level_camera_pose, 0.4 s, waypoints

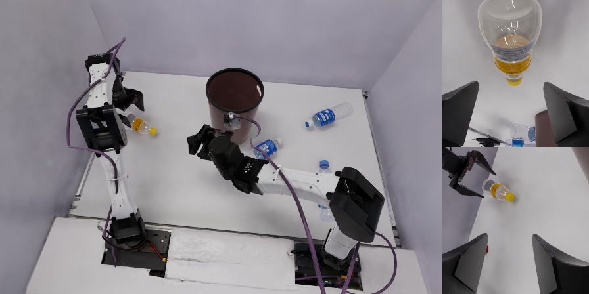R -60 696 435, -44 27 86, 77 61 20, 55. L -324 808 611, 0 100 -1, 40 1 92, 85. Camera 900, 2 86 51, 100 -2 0
R485674359456527586577561520055 L419702403500600499540501592085

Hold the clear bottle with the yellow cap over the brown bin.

L419713403504600497539501592086
